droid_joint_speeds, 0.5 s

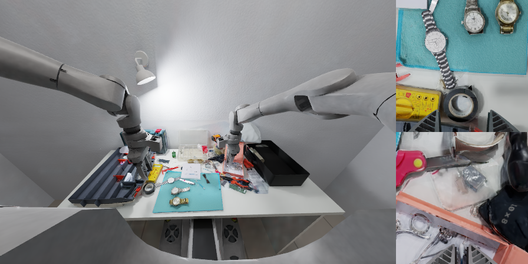R joints 16 -27 -131 -75 39 -27 54, 317 -188 20, 0 0 -100, 99 12 0, 10. L joints -59 56 155 -131 -50 48 -43, 129 269 139, 0 0 -100, -100 -4 0, 48. Base. Camera -238 24 585, 86 0 -50, 0 -100 0

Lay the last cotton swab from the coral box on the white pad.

[0.00, 0.00, 0.00, 0.00, -0.01, 0.01, 0.00, 1.00, 0.00, 0.00, 0.00, 0.00, 0.00, 0.00, 0.00, 0.59, 0.000, 0.000, 0.000]
